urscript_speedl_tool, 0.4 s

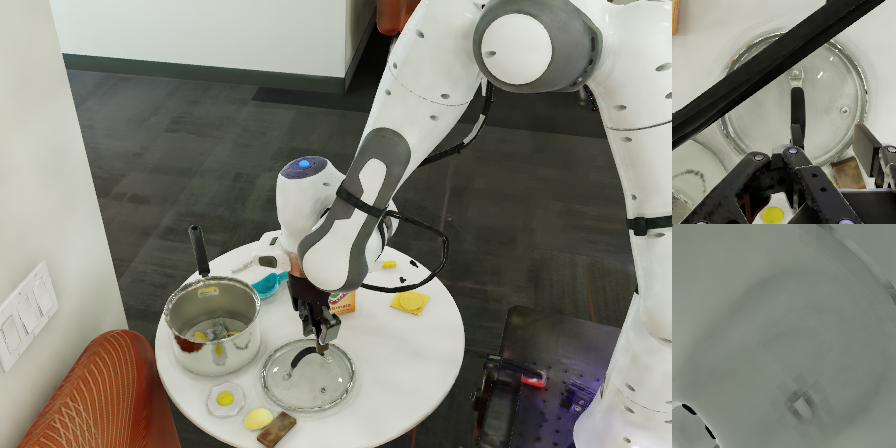R -34 859 839, 4 100 0, 52 -2 -86, 42. Camera 973, 0 59 81, 100 0 0

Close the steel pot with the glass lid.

speedl(in_tool([0.002, 0.000, 0.000, 0.00, 0.00, 0.01]), a=5)
rq_move(133)
